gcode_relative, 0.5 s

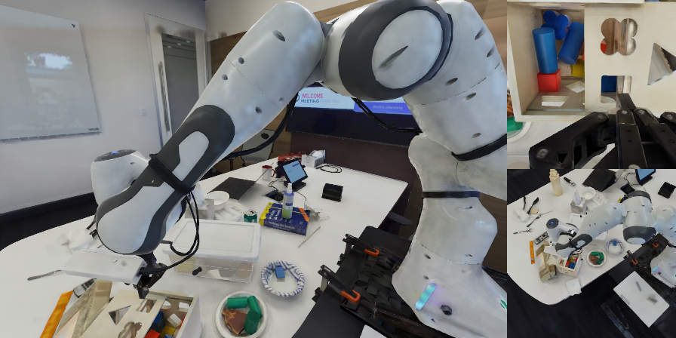R 516 443 176, 0 0 -100, 84 55 0, 0. Camera 85 557 621, 61 -72 -32, -76 -65 3

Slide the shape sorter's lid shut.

G91 G1 X-1.4 Y-1.7 Z-17.3 A0.0 B0.0 C0.0 S0.0
